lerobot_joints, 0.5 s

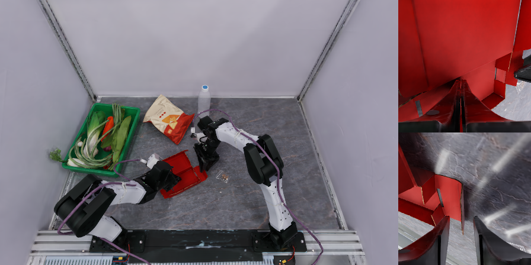R joints 33 129 99 -58 -24 5, 300 -24 26, -20 36 -91, 43 -80 -41, 28. L joints -37 86 24 18 -9 -72, 255 88 16, 64 -33 -70, 37 -66 65, 0. Camera -160 16 981, 56 -2 -83, 0 -100 2
{"right_j1.pos": 33.1, "right_j2.pos": 129.3, "right_j3.pos": 99.3, "right_j4.pos": -57.9, "right_j5.pos": -23.6, "right_j6.pos": 5.4, "right_grip.pos": 33, "left_j1.pos": -37.1, "left_j2.pos": 85.6, "left_j3.pos": 23.8, "left_j4.pos": 17.6, "left_j5.pos": -8.8, "left_j6.pos": -71.8, "left_grip.pos": 0}

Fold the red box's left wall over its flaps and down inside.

{"right_j1.pos": 33.4, "right_j2.pos": 129.6, "right_j3.pos": 99.0, "right_j4.pos": -57.2, "right_j5.pos": -23.5, "right_j6.pos": 5.7, "right_grip.pos": 32, "left_j1.pos": -37.1, "left_j2.pos": 85.9, "left_j3.pos": 23.4, "left_j4.pos": 16.2, "left_j5.pos": -9.0, "left_j6.pos": -71.6, "left_grip.pos": 0}
